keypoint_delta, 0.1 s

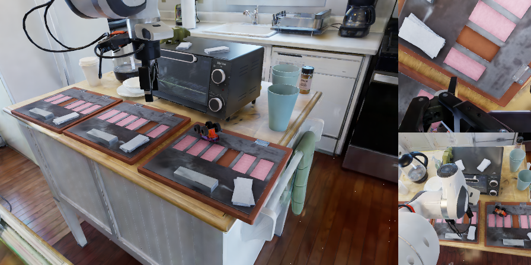R -151 295 698, -2 100 -3, 3 3 100, 88. Camera 410, -2 52 85, 100 3 0

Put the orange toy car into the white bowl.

R532493483483503508526497503
